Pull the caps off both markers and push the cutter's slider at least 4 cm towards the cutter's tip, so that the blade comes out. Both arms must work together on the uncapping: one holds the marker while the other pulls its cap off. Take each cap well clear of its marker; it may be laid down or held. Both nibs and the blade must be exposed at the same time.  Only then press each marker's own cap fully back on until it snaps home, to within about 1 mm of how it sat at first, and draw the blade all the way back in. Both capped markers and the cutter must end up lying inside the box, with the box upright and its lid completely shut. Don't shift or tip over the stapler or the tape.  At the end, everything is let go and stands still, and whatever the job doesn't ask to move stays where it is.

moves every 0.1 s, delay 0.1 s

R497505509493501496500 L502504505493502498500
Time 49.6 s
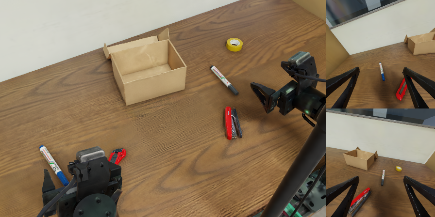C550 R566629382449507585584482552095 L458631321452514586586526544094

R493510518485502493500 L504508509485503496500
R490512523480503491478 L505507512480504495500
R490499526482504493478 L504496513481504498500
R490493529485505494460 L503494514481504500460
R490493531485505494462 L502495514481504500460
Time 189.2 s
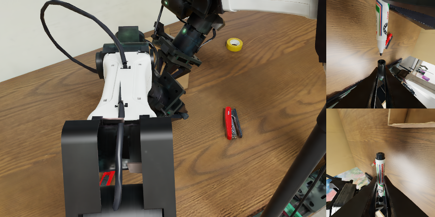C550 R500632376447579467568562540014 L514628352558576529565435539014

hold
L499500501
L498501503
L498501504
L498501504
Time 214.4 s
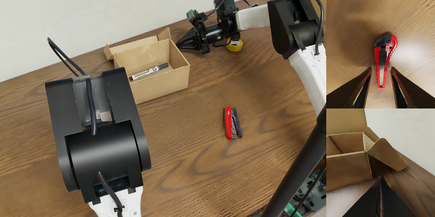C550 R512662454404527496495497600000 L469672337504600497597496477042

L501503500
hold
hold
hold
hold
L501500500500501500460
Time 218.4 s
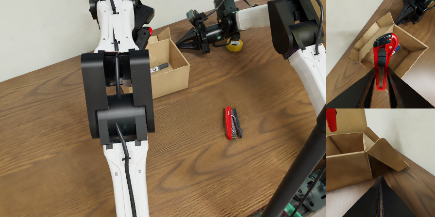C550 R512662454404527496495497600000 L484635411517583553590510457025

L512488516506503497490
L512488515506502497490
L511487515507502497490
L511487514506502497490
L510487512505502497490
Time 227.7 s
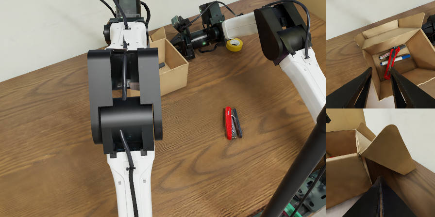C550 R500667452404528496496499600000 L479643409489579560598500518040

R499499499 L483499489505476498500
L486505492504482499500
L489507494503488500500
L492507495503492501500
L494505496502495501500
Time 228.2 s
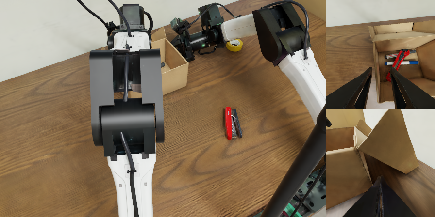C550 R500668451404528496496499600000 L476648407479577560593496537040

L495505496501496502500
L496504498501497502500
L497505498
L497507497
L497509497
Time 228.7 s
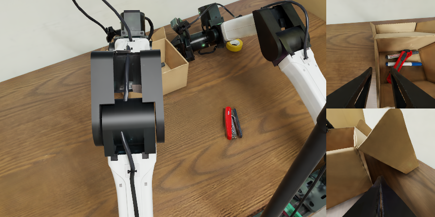C550 R500668451404528496496499600000 L476650407478576561592496539040

L497510497
L497508497
L497507497
L497506497
L497505498
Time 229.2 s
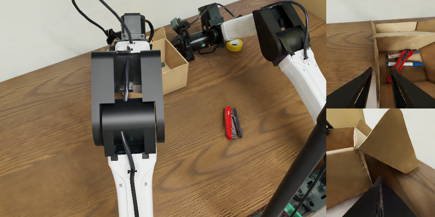C550 R500668451404528496496499600000 L475651407478576561592496539040

L497505498
L497505498
L497505498
L498505498
L499504499
L499503499
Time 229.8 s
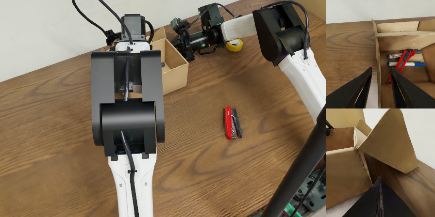C550 R500668451404528496496499600000 L475652406476576560592497540040

L500503500
L500503500
L500503500
hold
hold
hold
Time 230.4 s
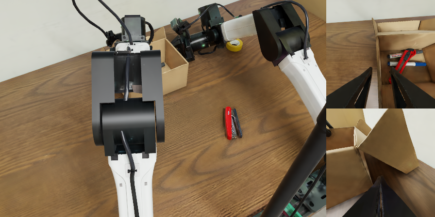C550 R500668451404528496496500600000 L475652406476576560592498540040

hold
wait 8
R493498501501496501500 L498500498500498500460
R485498501501491501500 L496500495500495500460
R485497503503492502500 L496499496500495500486
R490509499504494502500 L498499496499497500495
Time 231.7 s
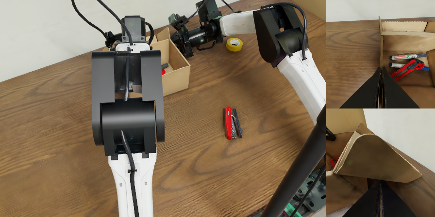C550 R497663453404529493493499600000 L474653406474576560590497544005

R493512501500503504500 L499499497499499500495
R491507507498510506500 L499498497499500500495
R491503511491514509500 L500499498
R490489517488515511500 L500498498
R489473523488513514500 L500499498
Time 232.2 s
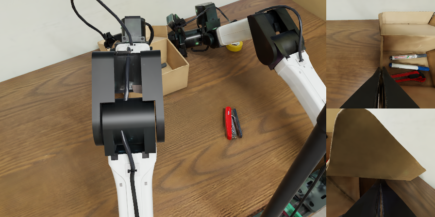C550 R493660457401514504502487599000 L474653406473576559589496545005

R490473524486512514500 L500498498
R492489518486509509500 L500498498
R493490515487507506500 L500498499
R493486513491506504500 L500498499
R492484511494505504500 L500498500
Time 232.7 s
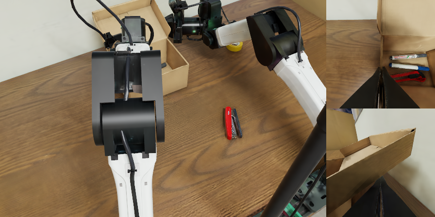C550 R492648463401501512512498599000 L473653406473576559589496545005

R494474506497502503500 L501498500
R497463501499499502500 L501498500
R498459498 L500497500
R502448492504497500500 L500498500
R506443484504496498500 L500498501
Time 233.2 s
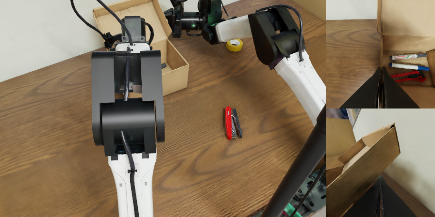C550 R492641463401502513514505599000 L473653406473576559589497545005

R506452483505495498500 L500498501
R509460480506495498500 L500498501
R512472476504494495500 L500498501
R509477485501501490500
R504470496502508488500
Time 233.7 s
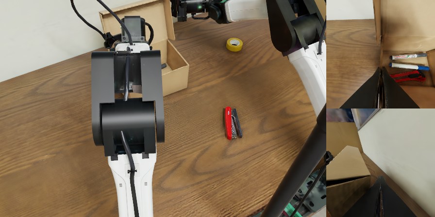C550 R495626455401510508509508599000 L474653405473576559590497544005

R500465505505514487500 L500495500501500500527
R496462510507517486500 L500491500501500500527
R491467510508518486500 L500479491501500500518
R490472509508518487500 L499467483502500499500
R492478509508515490500 L499463485505499498500
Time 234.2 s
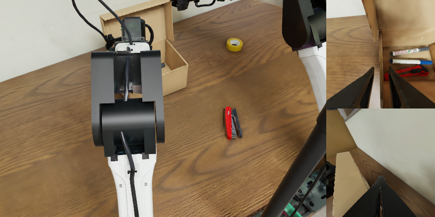C550 R494618453408532523527509596000 L474652400475580554591501541032

R493483508506515490500 L490468483504501497500
R493486507504515489500 L479481477501503496500
R493485505504514490500 L473491474498504496500
R491483504504514490500 L471491473498505496500
R492485503503514490500 L473490474499507496500
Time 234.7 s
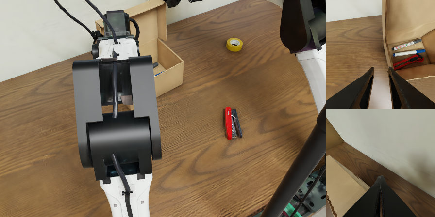C550 R491617451419546536542503591000 L467645390479582553593500536032

R493485504503514491500 L475489475499508496500
R497497503503512493500 L474489475499508496500
R500510501502510495500 L474490475499509496500
R509515490501507496500 L483492484500506497500
R518515479500505496500 L493492494502504498500
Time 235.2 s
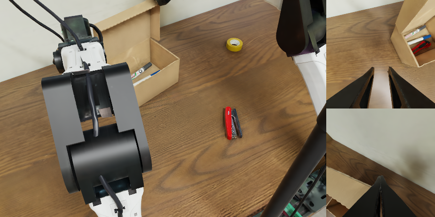C550 R490614449426550546551497586000 L455642378488586549596499526032

R521518469498504496500 L501494501503501498500
R520519466498503497500 L501494503504499498500
R513516476498502497500 L500494502504498498500
R513516478499502497500 L499494502503497498500
R515517477 L498494503503497499500
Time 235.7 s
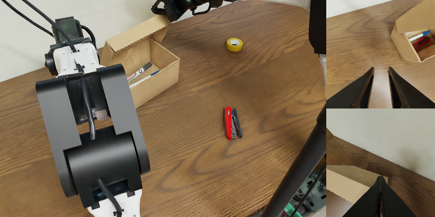C550 R497619435428552546552497585000 L456642377491586550597498522032

R513514481 L498495503503497499500
R513517481 L498496502503498499500
R514520480 L498498500
R512520484499502498500 L499500499
R511524485499502497500 L499502499
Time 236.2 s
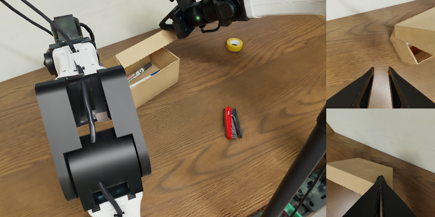C550 R503626425428553545552497585000 L456640378490585552597496524032

R511527485500502498500
R510524488500502498500
R509528489499502497500
R508529491500503498500
R507527492500502498500
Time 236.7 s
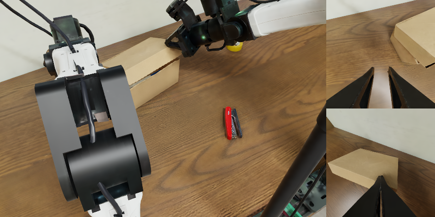C550 R506635418428553545552497585000 L456641378490585552597496524032

R506527495500502497500
R505523498500502498500
R504524499500502497500
R504526499499502497500
R503524500499502497500
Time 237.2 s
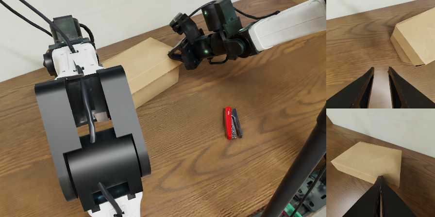C550 R507641416428552546552496585000 L456641378490585552597496524032

R503526501498502496500
R502527502497502496500
R502529502497502496500
R502531502497502495500
R502531501497502495500
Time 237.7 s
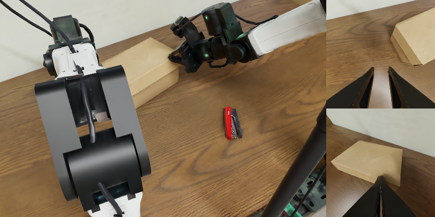C550 R508644415428552546552496585000 L456641378490585552597496524032

R502528502498502496500
R503525502498502496500
R503523502497502495500
R503521502497502495500
R502521502497502496500
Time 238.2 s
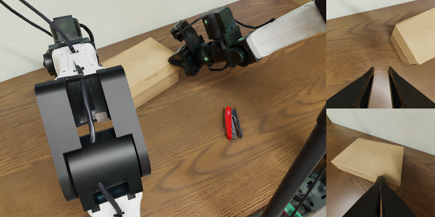C550 R508645415428552547552496585000 L456641378490585552597496524032

R502521502497502496500
R502517502498502496500
R502513502498501497500
R502513502498501497500
R503498500499501498500 L499505506501506500496
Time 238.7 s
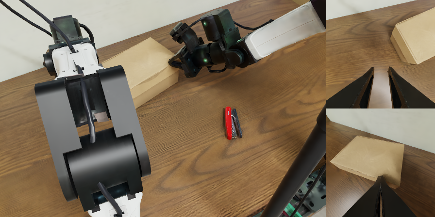C550 R508647415429553546553496585000 L456641378490585552597496524032

R505483498500501499500 L499509511503512500500
R506477498 L499512511503513500500
R508464497502500502537 L502520512502517499494
R509447497505500505537 L503525514502521498494
R511442497506499506534 L503528517503524498493
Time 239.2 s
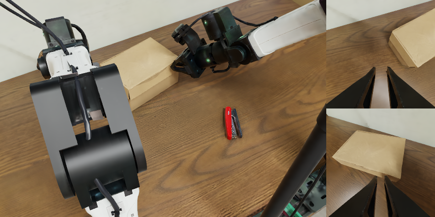C550 R511645412432558544553497585036 L454642383498580560599495510023

R512446497505499505514 L504526519505526498495
R508463499504499504506 L505520522507527498493
R504472503504499504500 L504514525509528499494
R502478504504499504500 L503510528511528499493
R501479504504499504500 L502509528511528499495
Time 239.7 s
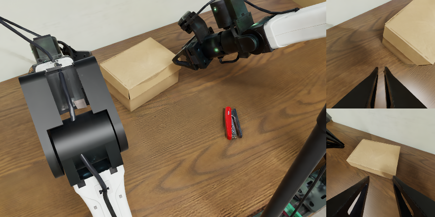C550 R513636410431557545553497585050 L453653387519577561598491481012

R501479504504499504500 L503511527511528499500
R501479504504499504500 L504512525511528499500
R501481503504499503500 L508513524510526499491
R499486502503499502500 L511514524509523499491
R498492502 L515514524508518500500
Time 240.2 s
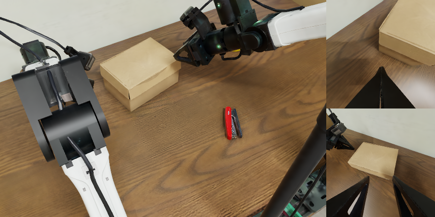C550 R514632411430554547553496585050 L452659395539570560588492453000

R499495502 L518515524507514500500
R499497501 L520514521505510500500
R500499501 L523513522504508499500
L524508520502506499500
L521505518502504499500
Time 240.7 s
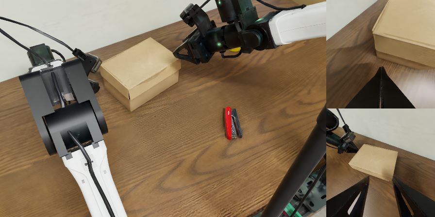C550 R514631411429553547553495585050 L455664400544567560583494445000

L518502516501503499500
L516502515
L516504515
L516506514
L513507511
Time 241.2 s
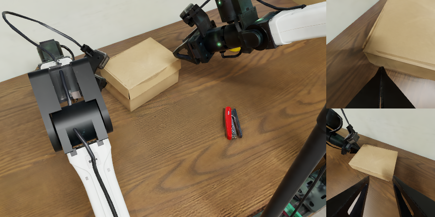C550 R514631411429553547553495585050 L460664404546566560582495443000

L512506511
L513506512
L513506513
L515506513
L515506513
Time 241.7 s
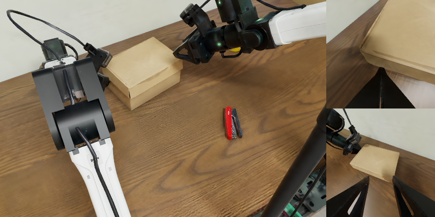C550 R514631411429553547553495585050 L461664406546566560582495443000

L514506512
L512506510
L510506509
L509506508
L509506508
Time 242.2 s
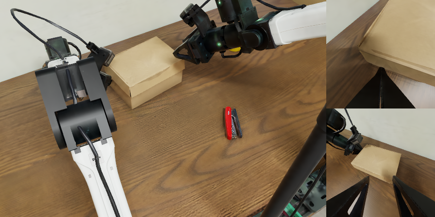C550 R514631411429553547553495585050 L463664406546566560582495443000

L509506508
L508505506
L505503504
L502501502
hold
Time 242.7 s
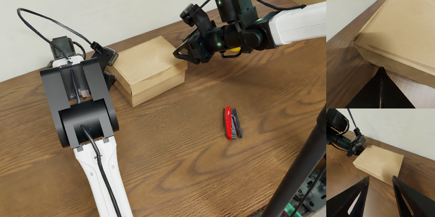C550 R514631411429553547553495585050 L465665409547566559581495442000

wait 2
L487488485500500500514
L475476470500500500509
L471460459501500500525
L465442455505500501519
L471434462508501502521
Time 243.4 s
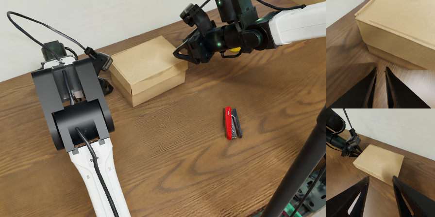C550 R514631411429553547553495585050 L458662398547569555582489444029

L481439468508503503512
L492460478506503502505
L498478485504503501500
L500488488503502500500
L499490489
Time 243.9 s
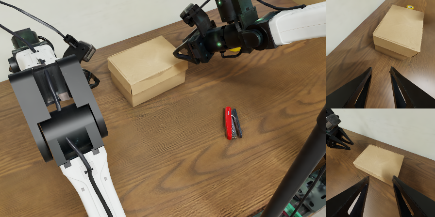C550 R514631411429553547553495585050 L454649393546567558582494443040

L499489490
L498487491
L497487493
L497489496
L500495498
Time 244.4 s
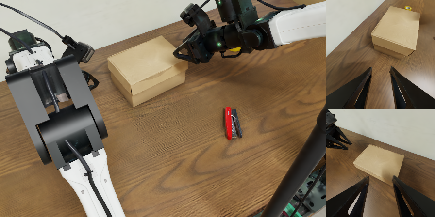C550 R514631411429553547553495585050 L453646391546566559581495442040

L501501498
L501503499
hold
hold
hold
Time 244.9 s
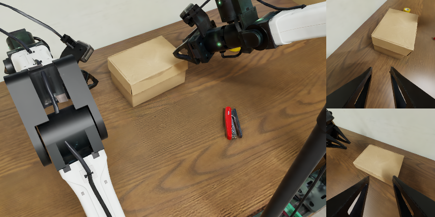C550 R514631411429553547553495585050 L454646390547566559581495442040

hold
hold
hold
hold
hold
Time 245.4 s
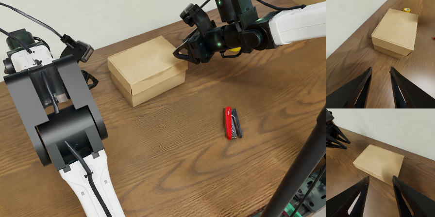C550 R514631411429553547553495585050 L454646390547566559581495442040

hold
hold
hold
hold
hold
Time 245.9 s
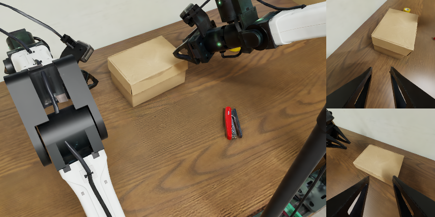C550 R514631411429553547553495585050 L454646390547566559581495442040

done
